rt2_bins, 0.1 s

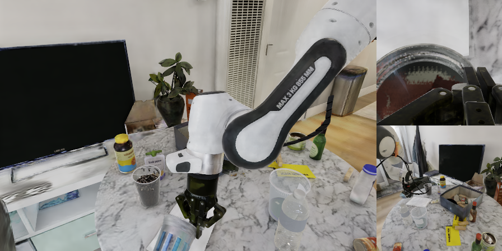R 525 348 104, -12 26 -96, -96 -27 4, 6. Camera 267 612 584, 65 -61 -44, -69 -72 -2

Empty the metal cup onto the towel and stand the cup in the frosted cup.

0 131 129 121 136 129 131 255
